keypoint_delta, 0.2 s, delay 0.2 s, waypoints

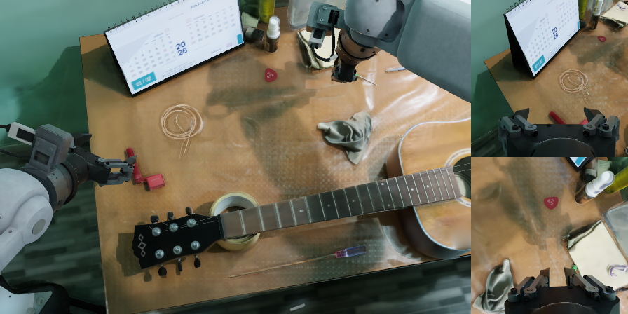R 190 1023 511, -4 98 17, 20 -16 97, 24. L -210 966 342, 26 79 55, 90 0 -43, 89. Camera 1092, 0 95 32, 100 0 0

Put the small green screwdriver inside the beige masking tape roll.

R512504525522501504530495510 L501501499503499500494499503
